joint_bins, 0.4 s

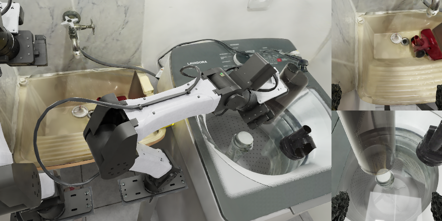R joints -77 55 54 -36 2 10, 64 -447 448, 15 -79 -60, -99 -9 -13, 84. L joints 3 67 94 -81 5 5, 249 144 530, 58 -5 -81, -8 -100 0, 94. Camera -249 1 921, 57 -29 -77, -29 -95 14

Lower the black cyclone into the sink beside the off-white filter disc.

94 151 151 119 115 118 230 128 128 128 128 128 128 255
